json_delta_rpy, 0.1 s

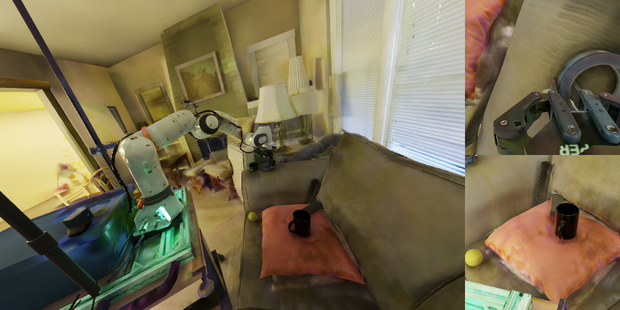R 728 195 258, -1 -1 -100, 13 99 -1, 25. Camera 198 -647 797, 27 90 -34, 90 -36 -25

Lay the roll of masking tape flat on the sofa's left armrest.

{"arm": {"position": {"x": -0.6, "y": 0.3, "z": 2.0}, "grip": 0.45}}
